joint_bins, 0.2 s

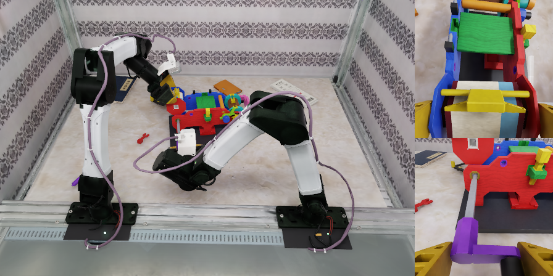R joints 85 112 57 2 69 50, 191 71 86, 95 13 -29, 14 -99 1, 53. L joints -10 114 101 -67 44 67, 387 124 158, 0 -69 -73, -98 -13 12, 82. Camera -534 -14 820, 73 2 -69, 2 -100 0

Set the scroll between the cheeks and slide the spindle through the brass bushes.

128 128 128 128 128 128 32 127 124 119 137 126 127 114
